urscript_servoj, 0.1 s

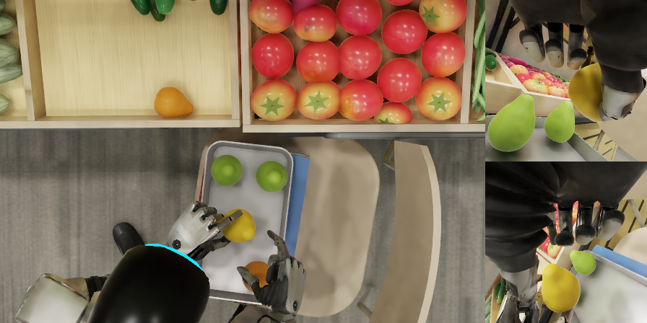R joints 24 -19 8 -34 -22 -3 1, 115 -84 370, 13 87 -47, -94 26 22, 63, tips -14 -71 143, -14 -152 137, 5 -90 99, 16 -92 90, 31 -98 80. L joints -12 20 -52 7 62 20 58, 135 -20 315, 42 -60 -68, 85 -1 53, 51, tips -20 75 139, -19 141 134, -3 95 93, 11 99 86, 25 101 78. Camera 359 -71 1457, -10 7 -99, 39 -92 -10
servoj([0.4183, -0.3357, 0.1371, -0.5972, -0.3866, -0.0587, 0.0179]) # right
rq_move(31) # right
set_thumb([-0.014, -0.071, 0.143]) # right
set_index([-0.014, -0.152, 0.137]) # right
set_middle([0.005, -0.090, 0.099]) # right
set_ring([0.016, -0.092, 0.090]) # right
set_little([0.031, -0.098, 0.080]) # right
servoj([-0.2029, 0.3466, -0.9105, 0.1259, 1.0820, 0.3465, 1.0097]) # left
rq_move(78) # left
set_thumb([-0.020, 0.075, 0.139]) # left
set_index([-0.019, 0.141, 0.134]) # left
set_middle([-0.003, 0.095, 0.093]) # left
set_ring([0.011, 0.099, 0.086]) # left
set_little([0.025, 0.101, 0.078]) # left

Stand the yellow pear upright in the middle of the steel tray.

servoj([0.4199, -0.3345, 0.1387, -0.5981, -0.3883, -0.0587, 0.0164]) # right
rq_move(22) # right
set_index([-0.014, -0.151, 0.138]) # right
set_middle([0.005, -0.090, 0.098]) # right
servoj([-0.2032, 0.3457, -0.9122, 0.1250, 1.0840, 0.3358, 1.0143]) # left
rq_move(99) # left
